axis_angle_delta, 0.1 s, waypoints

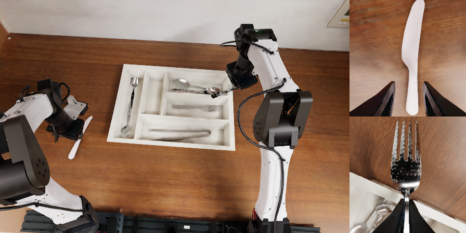R 485 -204 83, 5 -5 -100, -89 -46 -2, 7. L 277 358 34, 3 1 -100, -18 -98 -1, 36. Camera -6 7 794, 45 1 -90, 6 -100 2

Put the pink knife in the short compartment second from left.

right position: -4.3 6.4 2.2; rotation: -0.10 -0.04 -0.99 14.7; gripper: 0.0
left position: -0.7 -0.2 -2.4; rotation: -0.12 0.99 -0.07 2.6; gripper: 3.6
